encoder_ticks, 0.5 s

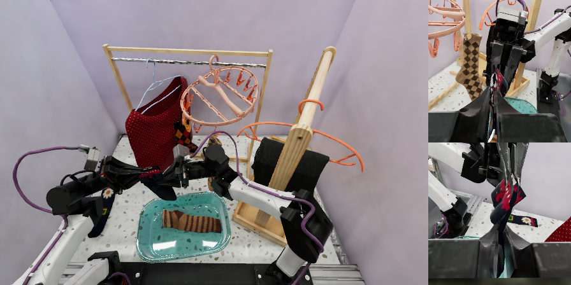R joints 46 93 66 37 -57 0, 211 119 329, -23 97 9, 97 22 13, 5. L joints 6 52 34 66 72 -50, 211 154 378, 30 -93 23, -95 -29 7, 6. Camera -121 -67 851, 69 2 -72, 1 -100 -1
2568,3108,2800,2464,1400,2046,5,2114,2643,2431,2796,2869,1484,6

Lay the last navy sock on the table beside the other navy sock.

2568,3119,2796,2447,1414,2038,0,2114,2643,2432,2792,2853,1483,0
